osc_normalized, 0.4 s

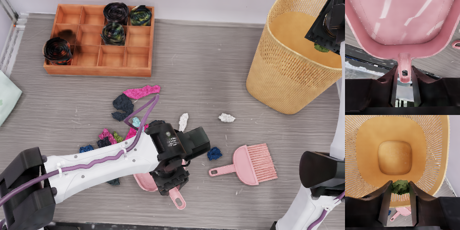R 447 -371 318, 57 -39 -73, -53 -84 4, 34. L 142 -35 85, -1 1 -100, 51 -86 -2, 25. Camera 4 -33 863, 40 1 -92, 5 -100 2

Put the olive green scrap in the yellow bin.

[0.016, 0.004, -0.018, -0.003, 0.002, 0.013, 1.00, -0.024, -0.024, 0.001, 0.003, -0.006, 0.006, 1.00]
